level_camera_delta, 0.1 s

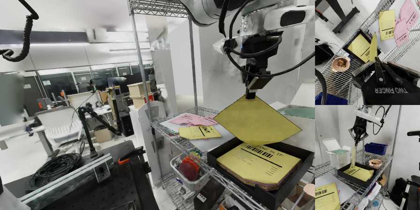R 283 96 346, 7 97 22, 32 -23 92, 2. Camera 342, -4 23 97, 99 16 0

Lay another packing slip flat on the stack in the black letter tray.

R484524472503500498498
